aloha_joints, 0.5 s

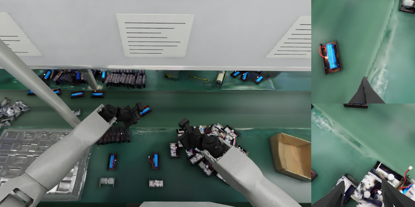R joints 10 -34 33 113 -21 -45 1, 409 -76 133, 49 41 -77, 64 -77 0, 48. L joints 10 41 -37 -92 5 26 43, 505 147 106, 24 -58 -78, -93 -37 -1, 0. Torso joints -240. Base. Head 0 60. Camera 163 62 878, 49 -1 -87, 0 -100 1
[0.168, 0.716, -0.652, -1.600, 0.093, 0.454, 0.745, 0.00, 0.170, -0.598, 0.574, 1.969, -0.368, -0.788, 0.015, 0.54, -0.240, 0.000, 0.000, 0.000, 0.000, 1.052]

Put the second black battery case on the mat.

[0.244, 0.651, -0.695, -1.487, 0.043, 0.578, 0.740, 0.76, 0.170, -0.598, 0.574, 1.969, -0.368, -0.788, 0.015, 0.56, -0.240, 0.000, 0.000, 0.000, 0.000, 1.053]
